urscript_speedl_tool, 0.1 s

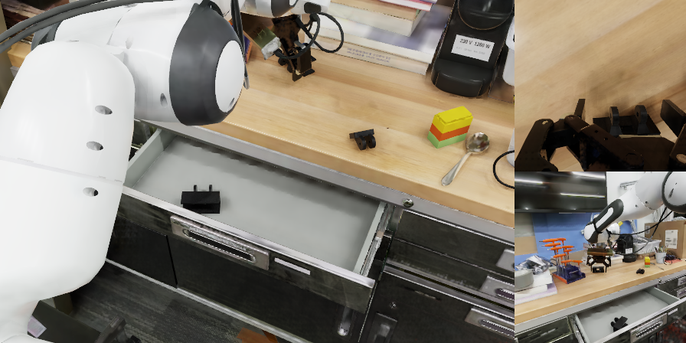R 57 651 923, 5 98 16, -57 -11 82, 83. Camera 1012, 0 73 69, 100 0 0

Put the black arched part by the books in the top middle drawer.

speedl(in_tool([0.000, 0.002, -0.004, -0.02, 0.01, 0.03]), a=5)
rq_move(13)
